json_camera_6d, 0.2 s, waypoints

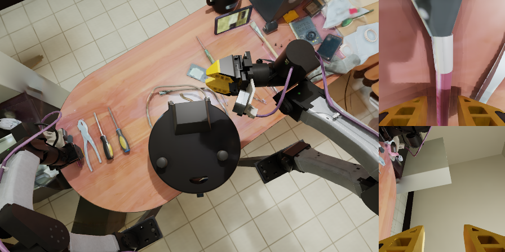R 52 -116 490, -100 6 0, -2 -36 -93, 31. L -422 116 748, 0 19 98, 88 -46 9, 23. Camera 775, 0 -18 -98
{"right": {"position": [0.052, -0.116, 0.490], "rotation": [0.052, 0.930, -0.364, -0.019, -0.364, -0.931], "gripper": 0.031}, "left": {"position": [-0.422, 0.116, 0.748], "rotation": [-0.466, -0.868, 0.170, 0.885, -0.457, 0.089], "gripper": 0.023}}

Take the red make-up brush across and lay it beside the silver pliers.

{"right": {"position": [0.052, -0.116, 0.490], "rotation": [0.052, 0.930, -0.364, -0.019, -0.364, -0.931], "gripper": 0.032}, "left": {"position": [-0.422, 0.115, 0.745], "rotation": [-0.474, -0.866, 0.160, 0.881, -0.465, 0.089], "gripper": 0.024}}
